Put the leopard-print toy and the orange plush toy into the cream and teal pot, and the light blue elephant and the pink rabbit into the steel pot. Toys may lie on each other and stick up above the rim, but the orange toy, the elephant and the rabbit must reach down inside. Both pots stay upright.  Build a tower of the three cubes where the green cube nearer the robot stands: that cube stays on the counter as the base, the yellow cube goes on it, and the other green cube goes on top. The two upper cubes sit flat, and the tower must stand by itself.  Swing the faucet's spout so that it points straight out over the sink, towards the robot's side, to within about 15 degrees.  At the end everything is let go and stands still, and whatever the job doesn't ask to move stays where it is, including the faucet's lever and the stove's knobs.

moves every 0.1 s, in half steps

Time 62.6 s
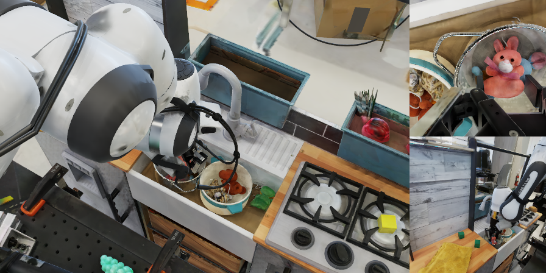C556 R484751396500600499426500568053e459594332

R503492505
R505492504
R505492504
R505494504
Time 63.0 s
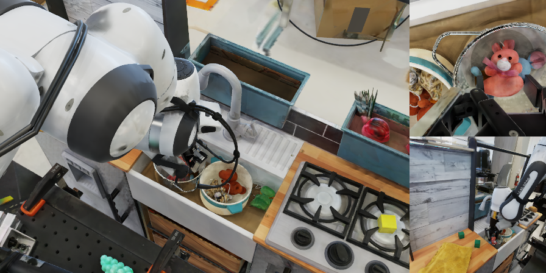C556 R484750396500600500426500567053e459594332

R504494501
R501470498
R496446492
R495400490498504499500
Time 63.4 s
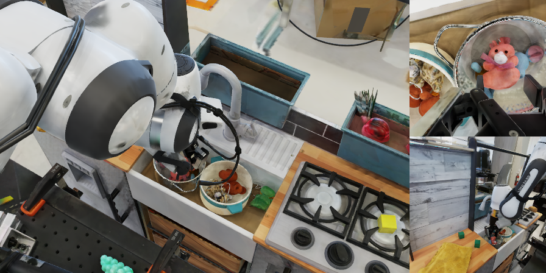C556 R485748397500600501426500567053e459592332

R494364485499510497500
R511336472499524496500
R524322458498536493500
R560340433496544492513
